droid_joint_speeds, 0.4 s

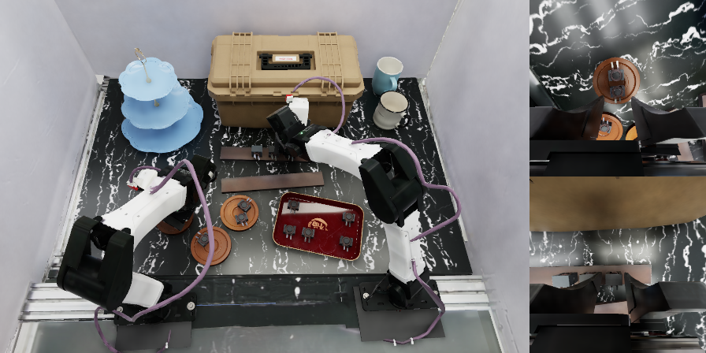R joints 37 120 86 -20 28 32, 443 -63 54, 70 -8 -71, -10 -99 1, 46. L joints -25 82 49 -54 -35 -89, 238 263 60, 28 50 -82, 90 -43 4, 54. Camera -164 50 946, 49 -3 -87, -5 -100 0

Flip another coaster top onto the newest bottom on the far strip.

[0.00, -0.09, 0.02, -0.04, 0.00, -0.03, 0.48, 0.01, 0.10, 0.00, 0.02, 0.01, -0.07, 0.39]
